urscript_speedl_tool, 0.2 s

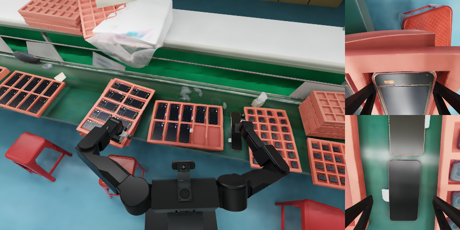R 460 1216 638, 4 97 25, 99 0 -14, 88. L -402 1231 610, -10 99 4, -38 0 -92, 77. Camera 1312, -1 84 54, 100 2 0

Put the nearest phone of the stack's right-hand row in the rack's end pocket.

speedl(in_tool([0.000, 0.000, 0.000, 0.00, 0.00, 0.00]), a=5) # right
rq_move(25) # right
speedl(in_tool([-0.004, -0.001, -0.005, 0.00, 0.00, 0.00]), a=5) # left
rq_move(163) # left
